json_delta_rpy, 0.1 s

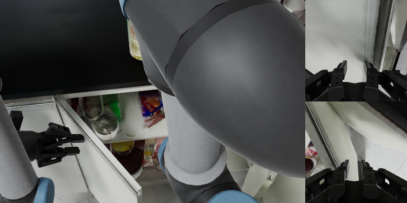R 174 -516 -49, 2 -5 -100, -91 -41 0, 25. L 350 37 -78, 7 -86 -51, 21 -49 85, 35. Camera -114 -32 696, 56 -17 -81, -29 -96 0

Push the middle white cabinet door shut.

{"right": {"position": {"x": 6.6, "y": 0.9, "z": 0.4}, "rotation": {"roll": 0.0, "pitch": 0.0, "yaw": 1.6}, "grip": 0.29}, "left": {"position": {"x": 0.9, "y": -5.0, "z": 0.5}, "rotation": {"roll": -0.1, "pitch": 0.6, "yaw": 1.2}}}
